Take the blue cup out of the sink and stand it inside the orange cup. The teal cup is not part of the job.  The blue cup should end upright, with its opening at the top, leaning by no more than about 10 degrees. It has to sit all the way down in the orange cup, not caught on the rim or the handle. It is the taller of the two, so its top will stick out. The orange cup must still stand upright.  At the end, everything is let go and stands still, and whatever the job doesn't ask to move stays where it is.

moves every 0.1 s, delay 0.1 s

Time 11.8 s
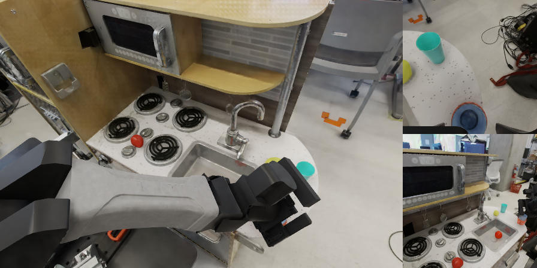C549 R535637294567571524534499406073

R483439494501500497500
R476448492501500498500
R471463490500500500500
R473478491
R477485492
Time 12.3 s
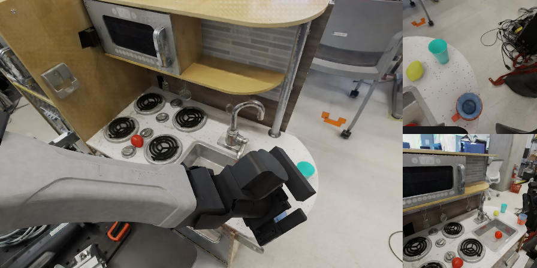C549 R526626291566571524534499406073

R487484496
R494479498
R499474500
R500473500
R499474500
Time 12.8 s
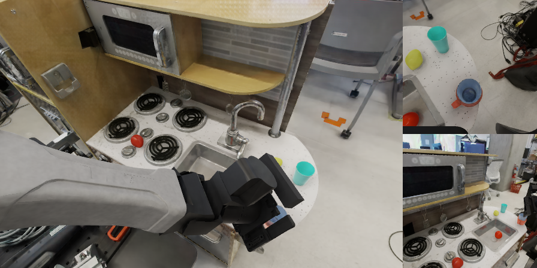C549 R523628290565573523534499406073

R499475500
R501477501
R502483501
R500492501
R498501500
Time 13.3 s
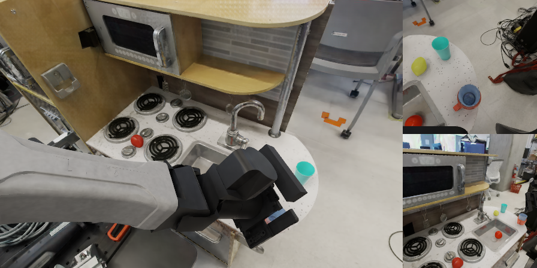C549 R524621290567570524534499406073

R497505499
R498504500
R499503500
R499503500
R499503500
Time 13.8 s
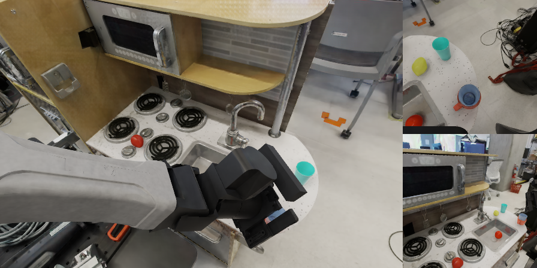C549 R523621290567570524534499406073

R499503500
R499503500
R499503500
R499503500
R500502499
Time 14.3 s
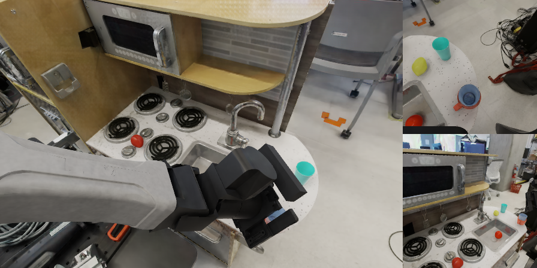C549 R523621290567570524534499406073

R500502499
R500502500
R499502500
R500502500
R500502500
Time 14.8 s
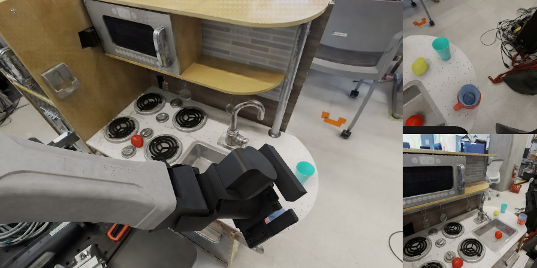C549 R523621290567570524534499406073

R500502500
done
